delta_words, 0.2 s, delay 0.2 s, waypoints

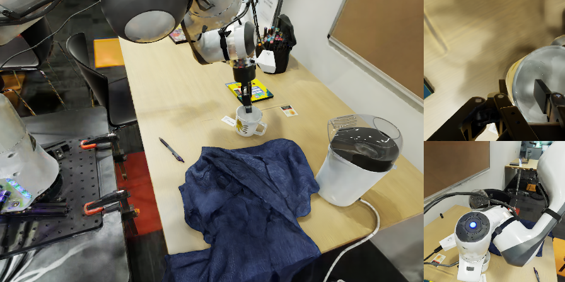R 186 563 711, 29 95 -15, -14 -11 -98, 36. Camera 649, 6 73 68, 100 -9 0

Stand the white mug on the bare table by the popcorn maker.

R right 5 down 11 away 6 tipaway 1 close 1
